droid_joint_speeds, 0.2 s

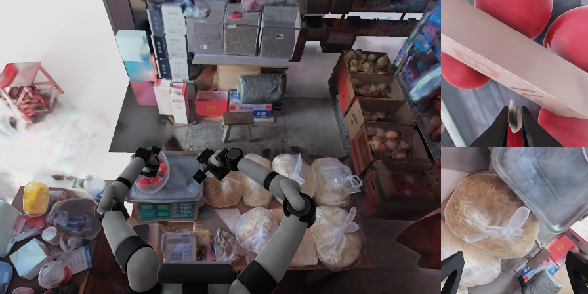R joints -96 37 -84 -93 6 -3 -59, 468 -21 329, 18 18 -97, 62 74 25, 89. L joints -58 34 -53 -64 63 69 6, 538 291 166, 21 15 -97, -29 -93 -21, 12. Camera -122 -46 1345, 57 -1 -82, 1 -100 2

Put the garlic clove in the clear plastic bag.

[0.00, 0.00, 0.00, 0.00, 0.00, 0.00, 0.00, 0.00, 0.00, 0.00, 0.00, 0.00, 0.00, 0.00, 0.01, 0.90]
